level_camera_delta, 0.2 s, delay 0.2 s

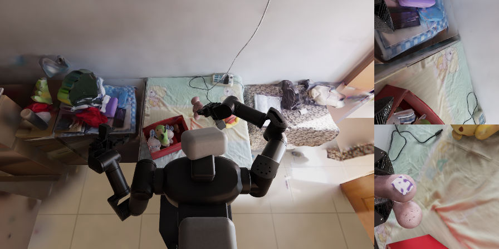R 83 1220 744, -28 80 52, -81 10 -58, 32. L -401 1160 561, 29 59 76, 92 3 -38, 92. Camera 1382, -1 89 46, 100 1 0

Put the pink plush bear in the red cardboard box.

R455439509485548533468
